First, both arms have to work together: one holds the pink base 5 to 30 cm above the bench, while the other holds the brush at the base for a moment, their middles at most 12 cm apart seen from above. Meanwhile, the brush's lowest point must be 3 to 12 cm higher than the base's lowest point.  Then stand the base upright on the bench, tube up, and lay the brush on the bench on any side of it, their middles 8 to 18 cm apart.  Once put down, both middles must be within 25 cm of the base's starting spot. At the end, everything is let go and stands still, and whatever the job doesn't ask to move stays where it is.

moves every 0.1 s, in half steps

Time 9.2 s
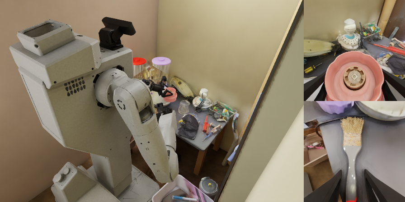C534 R517739541475571566594500535042e514702397 L540696568591538516517500402083e405703498

hold
hold
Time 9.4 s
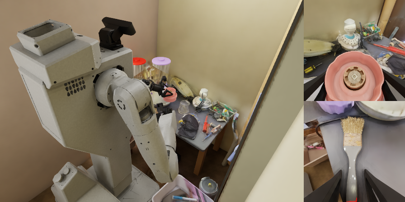C534 R516740541475571566594500535042e514702397 L540696568591538516517500402083e405703498

R501500502501502497460
R501500502502502499460
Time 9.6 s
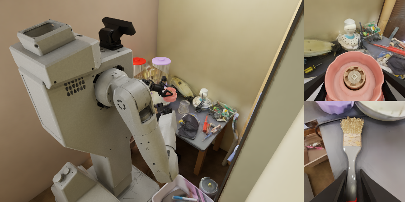C534 R517739541476571567594500534021e513702397 L540696568591538516517500402083e405703498

R500502500500500500474
R499502498500500500485
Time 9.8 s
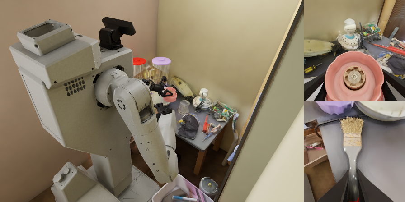C534 R517740541476570567594499534015e513702397 L540696568591538516517500402083e405703498

R502502499500500500485
R500502500500500500485
R503482491
R509462482
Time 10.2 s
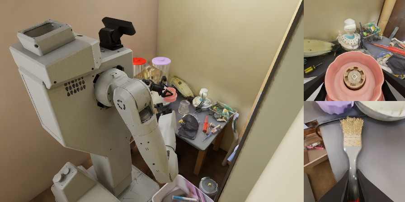C534 R516739540476571566594500534015e514702396 L540696568591538516517500402083e405703498

R527444461497496499490
R556436447497492497490
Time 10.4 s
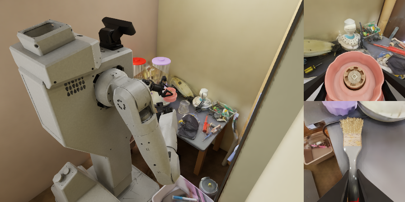C534 R517734536473572565593501537015e517701393 L540696568591538516517500402083e405703498

R583436434496490493490
R592438429496488493490
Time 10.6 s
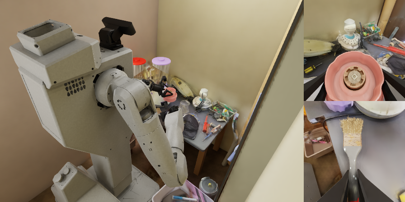C534 R526728529472573562592501540015e525697388 L540696568591538516517500402083e405703498

R585438427494488494490
R583440428494488494490
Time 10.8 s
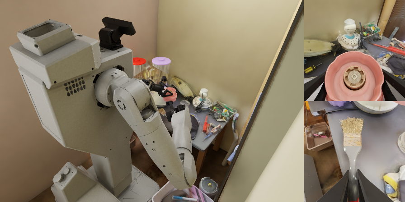C534 R534723521471575559590501544015e534692383 L540696568591538516517500402083e405703498

R581436435494486496490 L498514488
R585434438494488494490 L494528477500496500490
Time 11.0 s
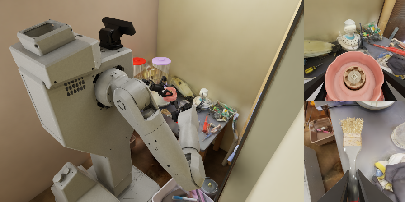C534 R542718514469577555588501548015e541686378 L540696568591537517518500402083e405704497

R587420462496490493490 L491538467
R582408485498490494490 L492550456496496501490
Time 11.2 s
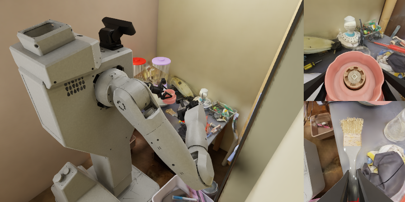C534 R551711510468579552586501551015e549680376 L538701565591538518520500402083e402704494

R574400526501494496490 L495542460
R566398552 L495534468
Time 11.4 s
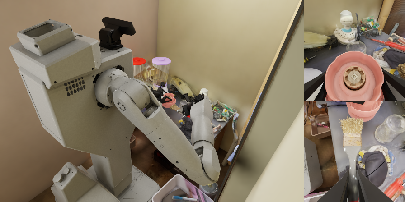C534 R558701513469580552585500552015e555676380 L538706560591538518520499402083e401705489

R543412583 L499516484
R517428602
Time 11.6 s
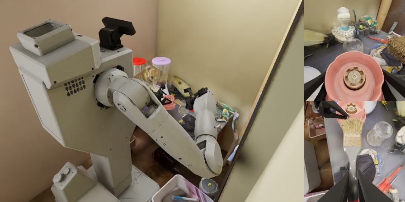C534 R562695519469580552586500552015e558674387 L538707559591538518520498402083e400705488

R481464608e505512610 L501496504
R457492605e486522604 L501496504
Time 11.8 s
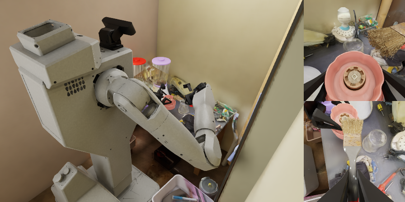C534 R561693529470580552586499552015e559676397 L537707559591538518520498402083e400705488

R454512577 L501496504
R465524546 L503496501
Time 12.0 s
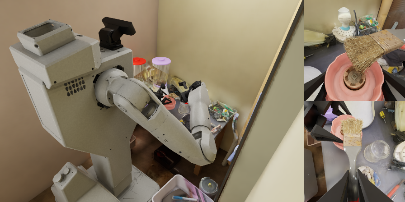C534 R554696536468579552585500553015e556678404 L538707559591538518520499402083e400705488

R490524520
R503518508
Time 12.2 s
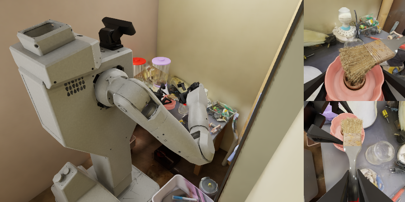C534 R554698538467579552585500553015e555679405 L538707559590539519520499402083e400705488

R503508501
R502504499
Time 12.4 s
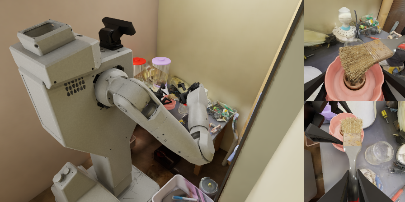C534 R554698538467579552585500553015e555679405 L538707559590539519520499402083e400705488

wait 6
R505498490
R511498477
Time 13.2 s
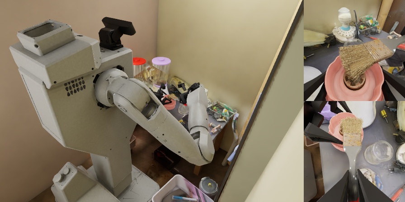C534 R555699537468579553585499553015e555679404 L538707559591538518520499402083e400705488

R514498468 L501522502
R517496463 L499546503
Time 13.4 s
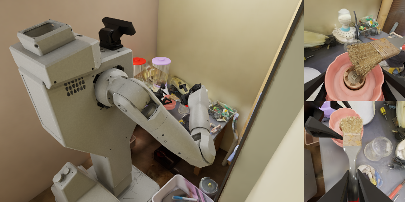C534 R557699534469579552586499552015e556679401 L538708559591537519520500402083e400705488

R513496468 L498572501
R506494473 L495590497
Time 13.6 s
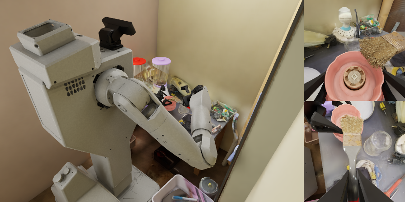C534 R560700530470580552586499551015e556678398 L539712561592535519520500402083e400706487

R499490485 L495580497
R494492496 L494568494
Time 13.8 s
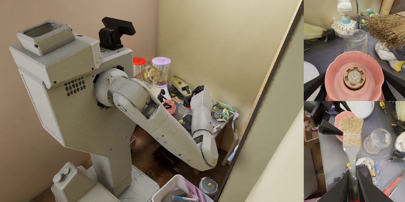C534 R560700529470580552586499551015e557678396 L538721560591537518520499402083e400706487

R492492501 L495544497
R490492501 L497530499
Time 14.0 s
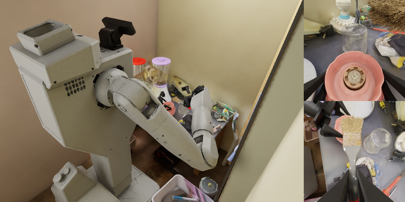C534 R560700529470580552586499551015e557678396 L538724560591537518520499402083e400706486

R491492503 L497518499
R492492503 L496514499
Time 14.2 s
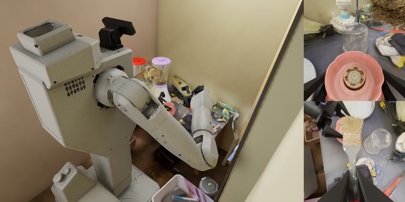C534 R560699529469580552586500552015e557678396 L538725560591537518520499402083e400706486

R494494502 L496510499
R496496501 L496510499
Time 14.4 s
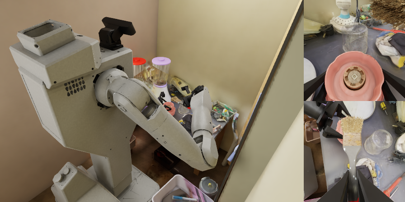C534 R559699529469580552585500552015e557678396 L538725560591537518520499402083e400706486

L496512499
L497510499
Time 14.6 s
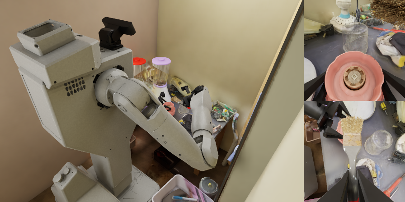C534 R559699529469580552585500552015e557678396 L538725560591537519520499402083e400706486

L497508499
L497504499
